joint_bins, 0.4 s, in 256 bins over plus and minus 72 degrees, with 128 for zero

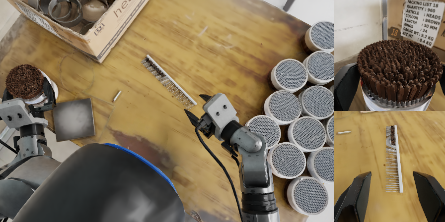R joints -31 -31 28 -5 20 24 44, 272 7 69, 22 86 -46, 97 -26 -1, 48. L joints 47 45 -9 -12 -36 -52 53, 105 365 87, 70 70 -9, 71 -71 0, 81. Camera 107 -13 700, 18 11 -98, 52 -86 0

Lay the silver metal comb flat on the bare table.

128 128 128 128 128 128 128 148 137 133 133 115 129 131 134 254
